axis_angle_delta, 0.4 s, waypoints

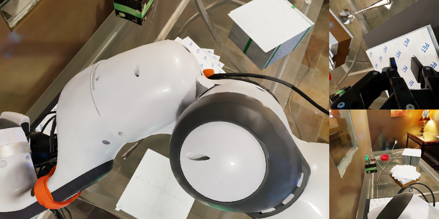R 420 382 86, 45 -51 -73, -33 67 -67, 28. Camera 151 201 801, 45 -6 -89, -3 -100 6

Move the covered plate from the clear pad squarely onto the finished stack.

position: -2.9 7.1 -1.4; rotation: -0.55 -0.19 0.82 29.5
